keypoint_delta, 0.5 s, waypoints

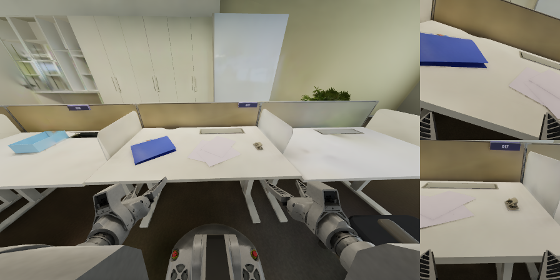R 300 405 336, 3 35 94, 100 -3 -2, 119. L -250 410 335, -4 35 93, 95 -29 15, 118. Base. Camera 582, 0 50 87, 100 0 0

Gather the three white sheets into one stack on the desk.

R500500500504500500496500500 L500500500 B525500501
